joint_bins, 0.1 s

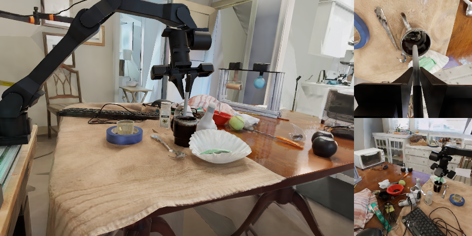R joints -8 130 128 -84 22 -84, 441 -125 165, 3 -38 -93, 97 -22 12, 9. Camera 124 -673 241, 46 86 -23, 89 -46 8

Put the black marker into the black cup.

130 131 124 133 128 130 6
